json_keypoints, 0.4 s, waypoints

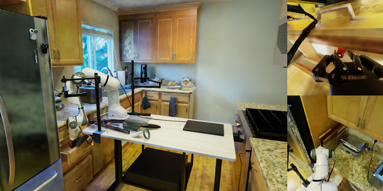R 287 242 -275, 35 -41 -85, 14 91 -38, 48. Camera -934 1558 578, 36 -91 -20, -93 -37 0
{"arm": {"points": [245.3, 290.8, -173.4, 282.3, 210.9, -261.8, 291.5, 273.3, -288.0]}}

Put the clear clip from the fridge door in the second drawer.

{"arm": {"points": [218.4, 385.1, -58.3, 240.6, 318.4, -161.5, 270.4, 379.1, -171.6]}}
